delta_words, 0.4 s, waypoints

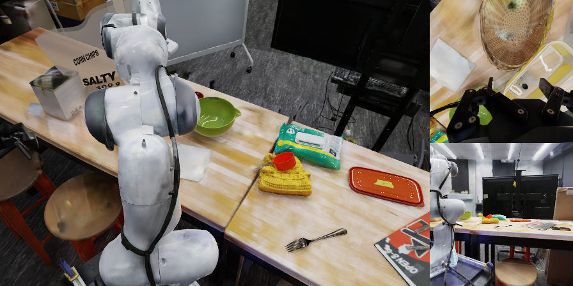R -206 673 906, -2 100 -5, -42 4 91, 89. Camera 828, 1 72 69, 100 -2 0

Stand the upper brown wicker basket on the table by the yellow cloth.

R left 138 down 25 away 20 cw 5 tipleft 2
